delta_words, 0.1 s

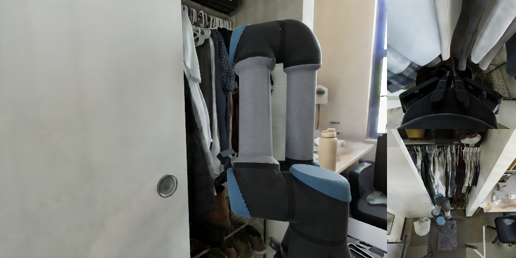R 90 343 798, -51 71 49, 67 -3 74, 8. Camera 403, 0 11 99, 100 3 0

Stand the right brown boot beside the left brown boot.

R left 43 down 39 near 22 ccw 2 close 8
